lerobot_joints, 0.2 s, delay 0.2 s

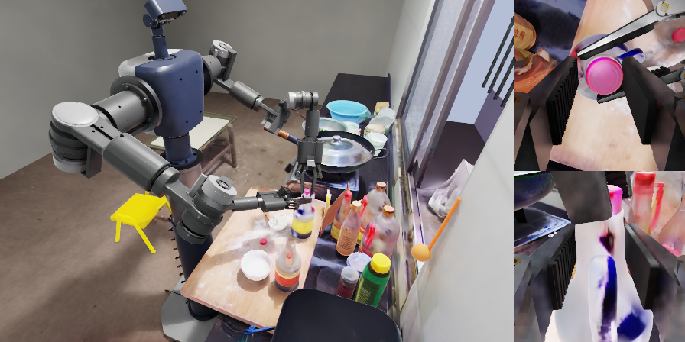R joints -27 87 -27 -94 -33 62 112, 519 46 217, 75 64 -17, 65 -76 0, 32. L joints 24 95 -34 -76 -57 99 6, 522 49 252, 9 -27 -96, -95 -31 0, 32. Camera 628 -815 920, -28 78 -56, 94 34 0
{"right_j1.pos": -26.9, "right_j2.pos": 86.6, "right_j3.pos": -27.5, "right_j4.pos": -93.5, "right_j5.pos": -33.3, "right_j6.pos": 61.5, "right_j7.pos": 111.9, "right_grip.pos": 43, "left_j1.pos": 23.6, "left_j2.pos": 95.0, "left_j3.pos": -33.5, "left_j4.pos": -75.8, "left_j5.pos": -56.9, "left_j6.pos": 98.7, "left_j7.pos": 5.8, "left_grip.pos": 43}

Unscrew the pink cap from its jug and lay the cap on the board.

{"right_j1.pos": -26.9, "right_j2.pos": 86.6, "right_j3.pos": -27.5, "right_j4.pos": -93.5, "right_j5.pos": -33.2, "right_j6.pos": 61.6, "right_j7.pos": 112.2, "right_grip.pos": 27, "left_j1.pos": 14.6, "left_j2.pos": 103.1, "left_j3.pos": -24.7, "left_j4.pos": -60.0, "left_j5.pos": -62.7, "left_j6.pos": 103.0, "left_j7.pos": 5.8, "left_grip.pos": 45}
